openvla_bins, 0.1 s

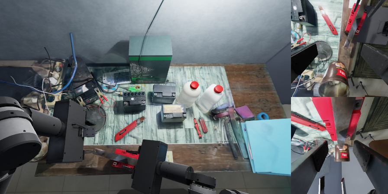R -67 242 584, -70 13 70, -24 88 -40, 48. L -191 140 522, 17 38 91, 10 91 -40, 86. Camera 773, 1 -41 -91

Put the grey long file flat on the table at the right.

129 128 128 128 128 128 141 128 128 128 128 128 128 255
